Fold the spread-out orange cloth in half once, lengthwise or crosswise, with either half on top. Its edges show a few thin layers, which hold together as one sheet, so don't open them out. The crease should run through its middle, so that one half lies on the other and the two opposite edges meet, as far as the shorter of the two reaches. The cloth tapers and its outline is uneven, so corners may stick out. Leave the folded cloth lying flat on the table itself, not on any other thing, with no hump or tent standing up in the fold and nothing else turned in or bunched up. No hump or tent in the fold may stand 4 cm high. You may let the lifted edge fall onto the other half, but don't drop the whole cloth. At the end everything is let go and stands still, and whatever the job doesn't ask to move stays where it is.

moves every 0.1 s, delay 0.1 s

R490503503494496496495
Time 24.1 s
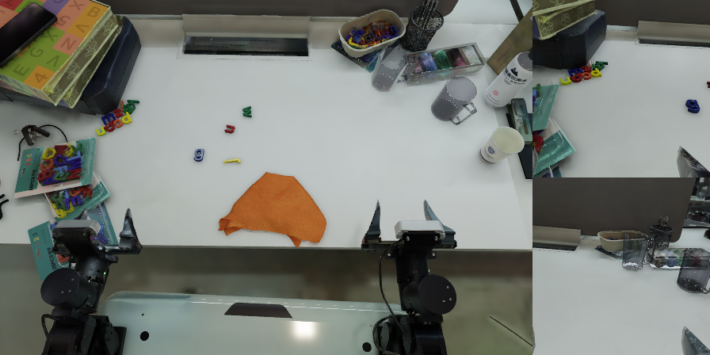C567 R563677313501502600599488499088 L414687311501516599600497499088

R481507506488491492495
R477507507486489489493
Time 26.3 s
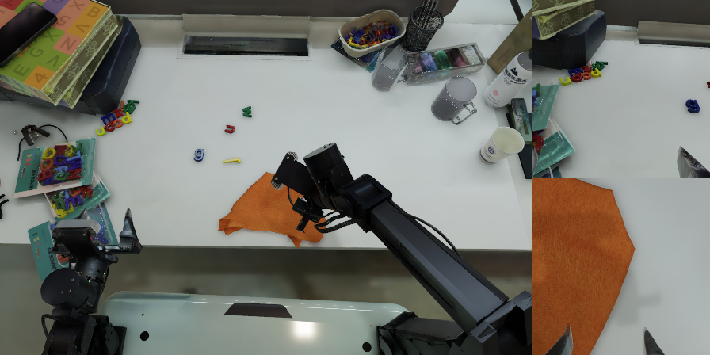C567 R517694326480591537547475585042 L414687311501516599600497499088

R494503498494496497495
R493502499494496497495
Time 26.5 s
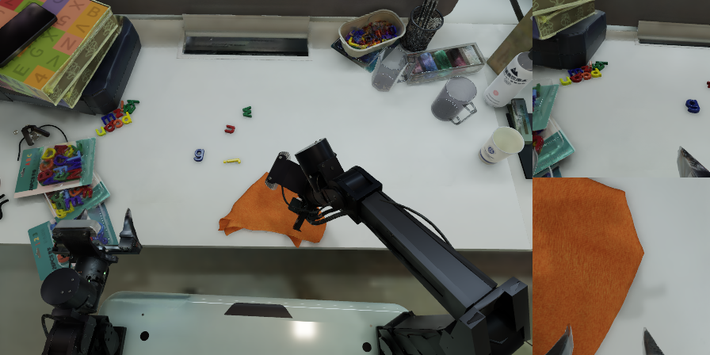C567 R516694326481592534544477587040 L414687311501516599600497499088

R493503499494496496500
R493503498494496497500
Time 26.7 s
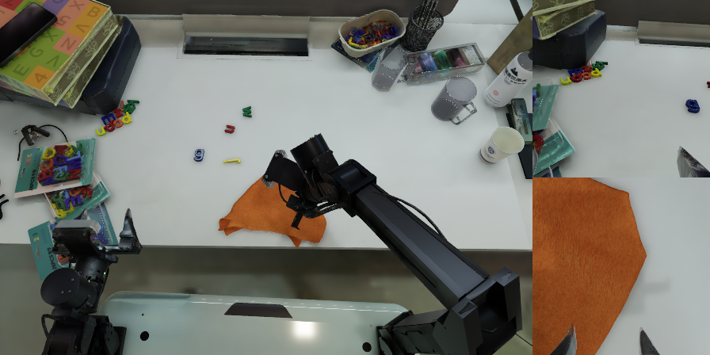C567 R514695327483594531542479588037 L414687311501516599600497499088

R494503498494496497500
R493502499494496497500
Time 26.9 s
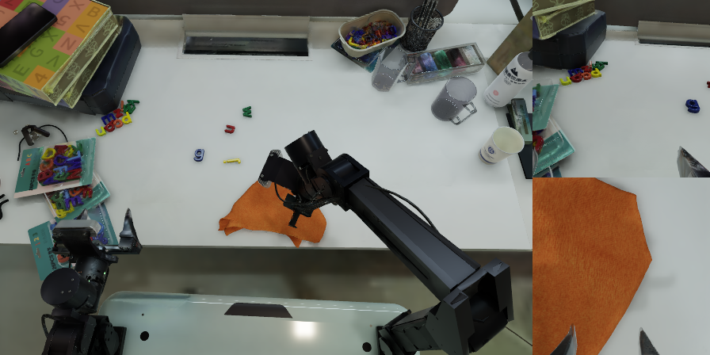C567 R513695327484594528540480589037 L414687311501516599600497499088

R495502498496497497500
R498501497497498499500
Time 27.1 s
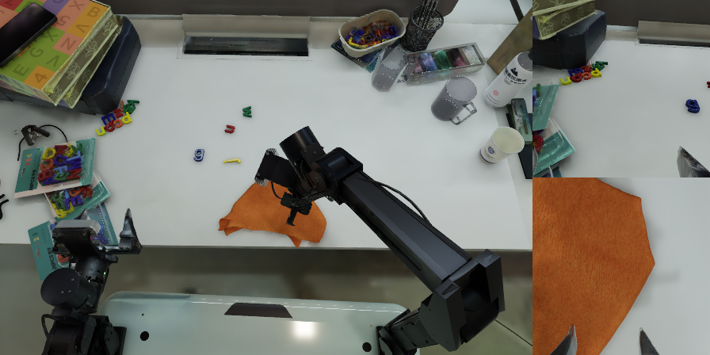C567 R512696327485596526538482591037 L414687311501516599600497499088

R500500497
R500500498
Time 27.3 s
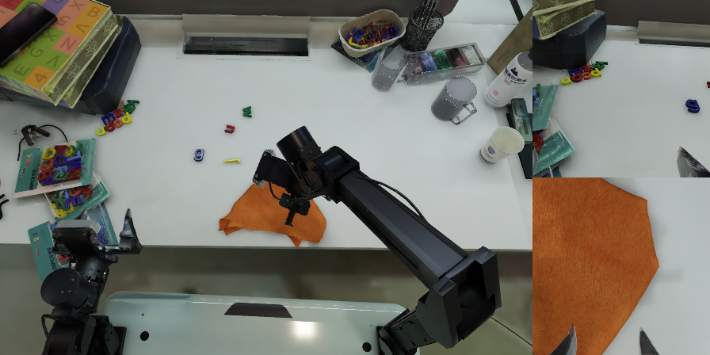C567 R511696327485596524537482591037 L414687311501516599600497499088

R500500498
R500500498
R500500498
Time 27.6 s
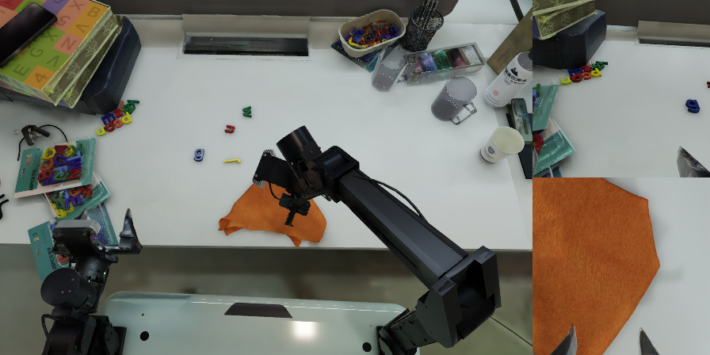C567 R511696327485596524537483591037 L414687311501516599600497499088

hold
hold
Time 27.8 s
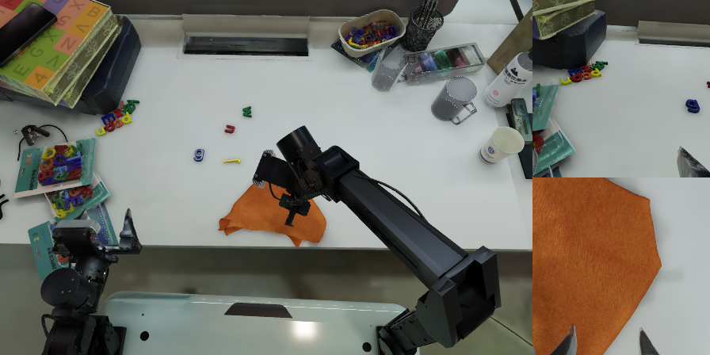C567 R511696326485596523536483592037 L414687311501516599600497499088

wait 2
R495506512496497497500
R490512525492494494500
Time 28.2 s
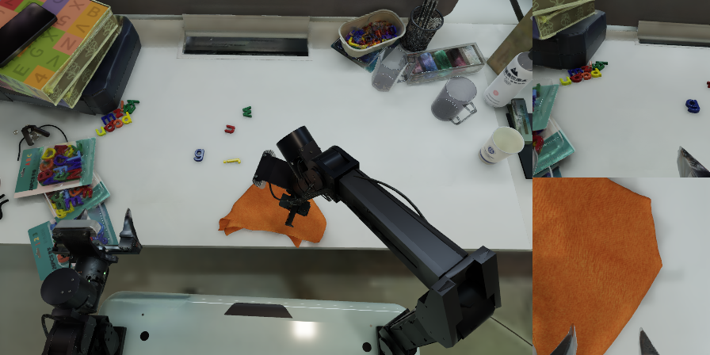C567 R510696328486597522535484592037 L414687311501516599600497499088

R493513521493494494500
R494514518492493494500
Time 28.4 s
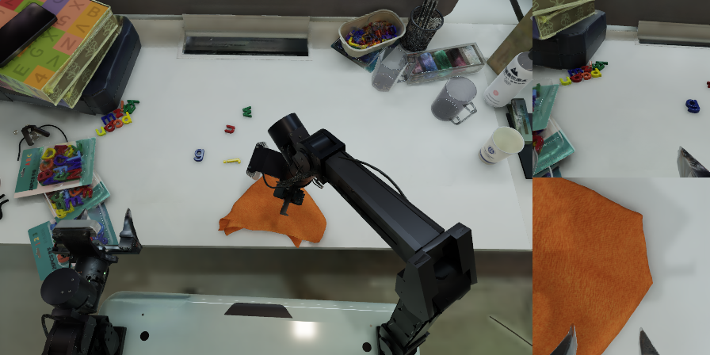C567 R508699332488598517532487594037 L414687311501516599600497499088

R491516522490492493500
R494516517491494494500
